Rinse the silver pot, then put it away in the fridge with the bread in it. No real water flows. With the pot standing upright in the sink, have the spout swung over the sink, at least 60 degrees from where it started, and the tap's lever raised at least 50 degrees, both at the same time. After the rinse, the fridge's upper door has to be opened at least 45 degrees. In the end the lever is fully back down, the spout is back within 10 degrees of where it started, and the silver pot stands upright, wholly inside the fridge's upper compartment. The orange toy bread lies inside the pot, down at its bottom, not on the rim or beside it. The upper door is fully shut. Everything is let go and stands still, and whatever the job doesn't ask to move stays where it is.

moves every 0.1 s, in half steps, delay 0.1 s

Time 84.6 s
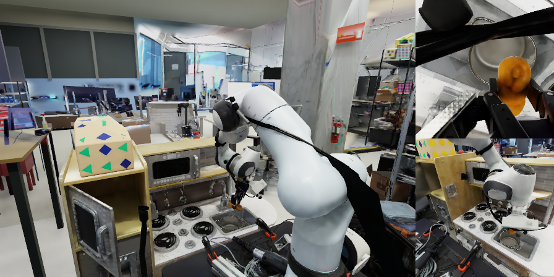C515 R536666516481597513441499419036e529521429

R483488497
R492488497
R498486496
R500488496
R501490493
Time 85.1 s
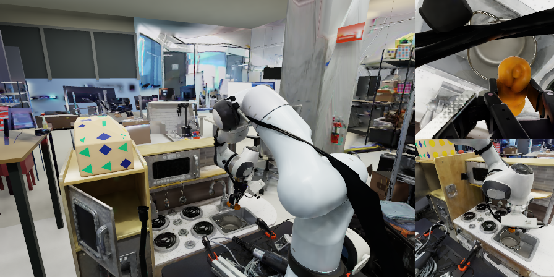C515 R534665517480597514441500419036e529521429

R502494490
R502498490
R501500493
hold
hold
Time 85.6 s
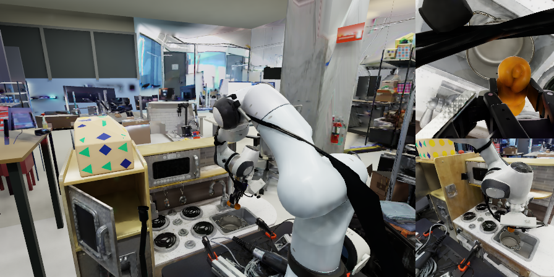C515 R534665516480597514441500419036e529520428

hold
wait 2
R498530505
R495560509
R496566511
R495588518
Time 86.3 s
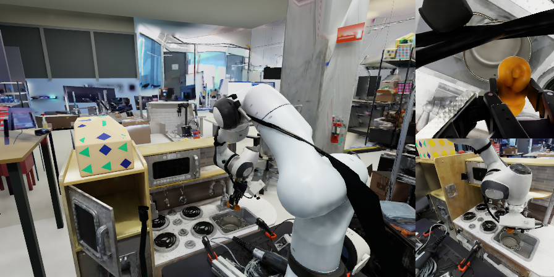C515 R533668514480597513441499419036e529522429

R494602525
R493590529
R493596529
R494598531
R493578529505498502490
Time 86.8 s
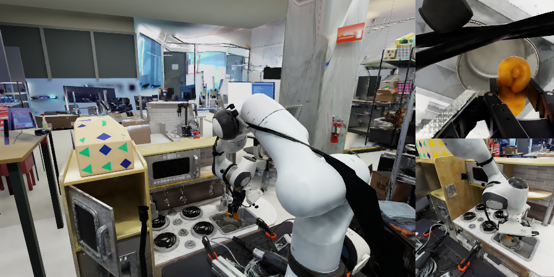C515 R532680515481598512441498419036e529531433

R496576526505498502490
R495574524505498502490
R497558523505498502490
R498558521505498502490
R497556519505498502490
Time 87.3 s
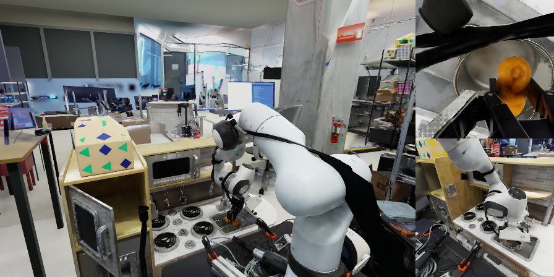C515 R532690516482598512441499419036e529540436

R497554517506498504490
R498552514505498502490
R498548514
R499546513
R498544514
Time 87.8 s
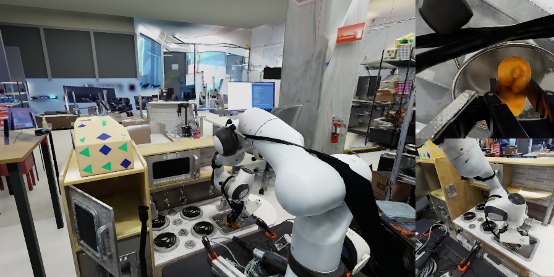C515 R531696517482598512442499419036e530546437

R499542512
R499538512
R499532512
R499528512
R500524509
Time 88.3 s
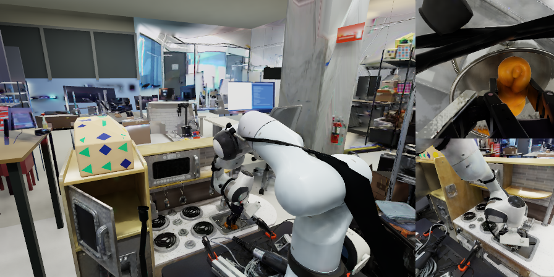C515 R531699517482598512442500419036e530549437

R500522509
R499522507503500503514
R499522507503500503506
R501520506503498503511
R502514504503498501505
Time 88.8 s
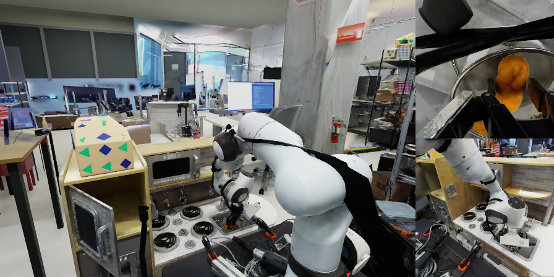C515 R531701518481597513441500419043e530550437

R502508504
hold
hold
R498500496
R498500496
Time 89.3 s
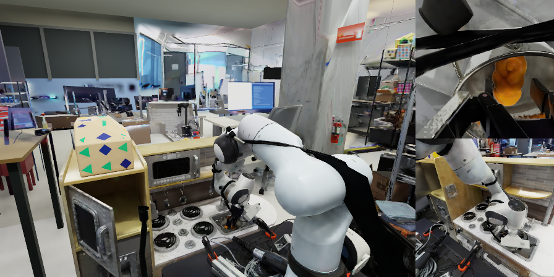C515 R531702519481597514442501419046e530552438

R498500496
R498500496
R498500496
R498500496
R498500496
R498500496
R498500496
R498500496
R498500496
R498500496
R498500496
R498500496
R500476496
R500452496
R501428493
R504408494
R507398486503498507500
R506396475506496513500
R504402456511490524500
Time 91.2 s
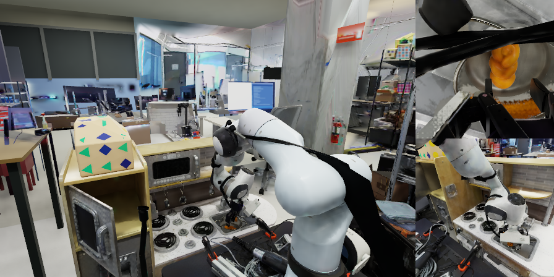C515 R530693519480597516442501418046e530544437

R498408442517488532500
R497410435519486537500
R497408435523484540500
R496404438525482541500
R494404439527482540500
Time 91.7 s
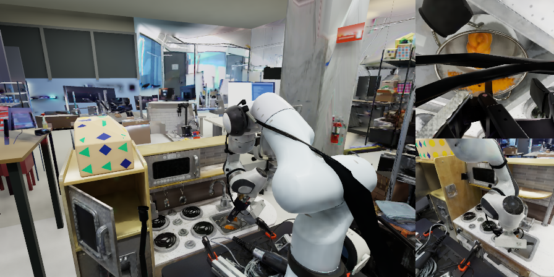C515 R528682508458587524450499414046e540528437

R498422457520488530500
R502440475513494518500
R500456491509498509500
R497468499506498504500
R499474503
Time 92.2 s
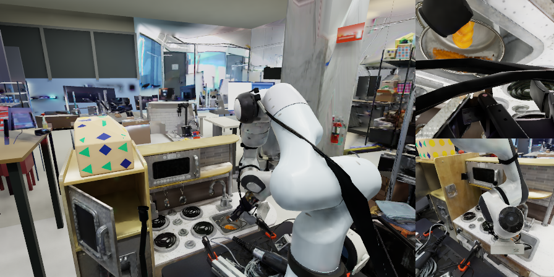C515 R527675502446580527454500411046e548520436

R504476505
R509480505
R508484503
R507490501
R507498501
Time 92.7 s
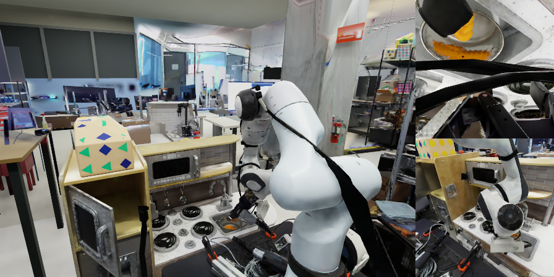C515 R527672502446579528454501411046e549518435

hold
R501504502
R500504500
R498504501
R500504500
R500504500
R500504500
R500504500
R500504500
R500504500
R500504500
R498504501
R498504501
R498504501
hold
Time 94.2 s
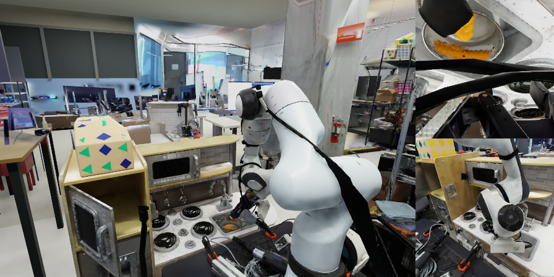C515 R527672502446579529455501411046e549518435

hold
R500500504
R500500504
R500500504
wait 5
R491526504498502501475
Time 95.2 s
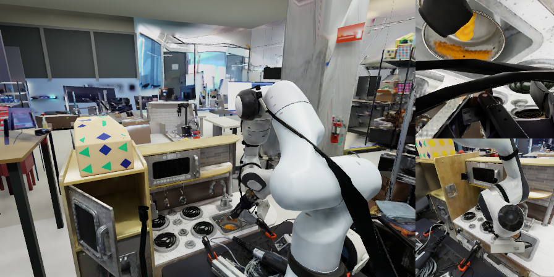C515 R527672503446579529455501411046e548519435

R484550509498502501475
R474574512498500501476
R469590514500498500485
R471586513500498500494e466582522
R475576513e466574517
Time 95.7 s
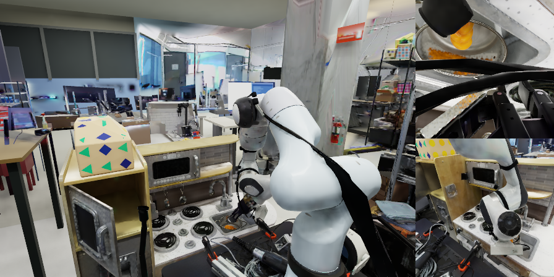C515 R524682504445579528454500411020e546527438

R485560511
R493546510
R500536509
R505528511e481532502
R510522513e480528500
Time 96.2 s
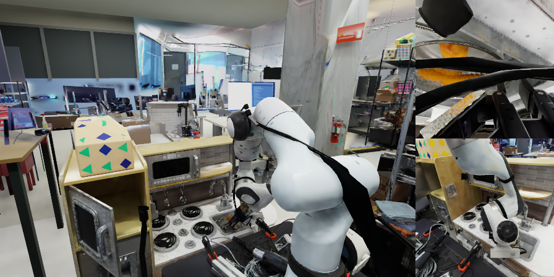C515 R522691505445579528454500411020e542536440

R510520513
R509518511
R508516512
R507512510
R509512509e484518498
